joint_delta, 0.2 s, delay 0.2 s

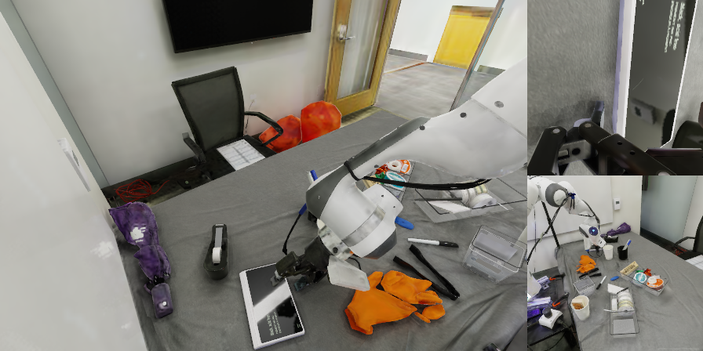R joints 13 48 20 -105 94 163 -52, 567 387 36, 21 65 -73, 21 69 69, 87. Camera 307 606 660, 66 -43 -61, -56 -82 -3

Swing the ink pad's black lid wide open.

R498489503490489493513500
